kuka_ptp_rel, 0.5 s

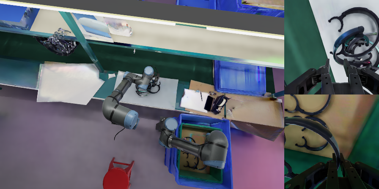R joints -191 -130 -122 -12 77 -119, -287 -731 -112, -24 -7 -97, 29 -96 0, 10. L joints -104 -89 -122 -44 90 92, 444 8 166, 24 -5 -97, -93 28 -25, 34. Camera -108 0 1429, 27 4 -96, 16 -99 0

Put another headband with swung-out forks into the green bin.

R: PTP_REL {A1 0.08, A2 -14.81, A3 4.25, A4 10.53, A5 -0.01, A6 0.05}
R: GRIP(0.3)
L: GRIP(33.5)
